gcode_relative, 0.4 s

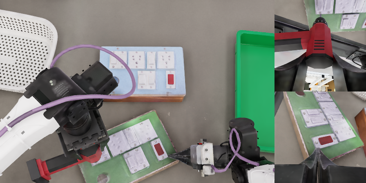R 198 -108 62, 3 98 -20, 96 3 29, 0. L 179 94 206, 2 -2 -100, 40 -92 2, 44. Camera -4 0 962, 39 -1 -92, 1 -100 2

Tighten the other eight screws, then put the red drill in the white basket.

T1 G91 G1 X0.0 Y0.0 Z0.0 A0.0 B-0.3 C0.0 S0.0
T2 G91 G1 X0.6 Y-1.9 Z-5.5 A0.4 B0.7 C0.0 S0.0
